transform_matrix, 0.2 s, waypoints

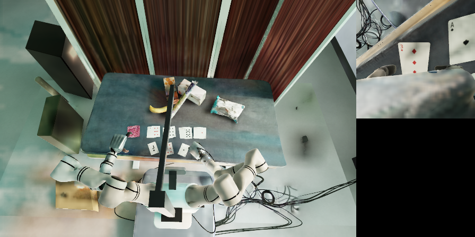R 322 -145 26, 13 -10 -99, 59 81 -1, 70, tips -24 81 140, -31 140 144, -31 81 87, -46 85 74, -65 86 72. L 324 295 161, 30 -44 -85, 90 -18 41, 100, tips 8 67 148, 18 157 145, 23 83 92, 38 90 76, 56 92 67. Camera -116 -47 1329, 47 3 -88, 3 -100 -2
right matrix: -0.800 0.585 0.130 0.322 0.576 0.811 -0.102 -0.145 -0.165 -0.007 -0.986 0.026; gripper: 0.070; thumb: -0.024 0.081 0.140; index: -0.031 0.140 0.144; middle: -0.031 0.081 0.087; ring: -0.046 0.085 0.074; little: -0.065 0.086 0.072
left matrix: 0.330 0.896 0.297 0.324 0.881 -0.179 -0.438 0.295 -0.340 0.406 -0.848 0.161; gripper: 0.100; thumb: 0.008 0.067 0.148; index: 0.018 0.157 0.145; middle: 0.023 0.083 0.092; ring: 0.038 0.090 0.076; little: 0.056 0.092 0.067

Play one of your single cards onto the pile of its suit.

right matrix: -0.802 0.584 0.126 0.320 0.575 0.811 -0.102 -0.145 -0.162 -0.009 -0.987 0.019; gripper: 0.066; thumb: -0.024 0.080 0.140
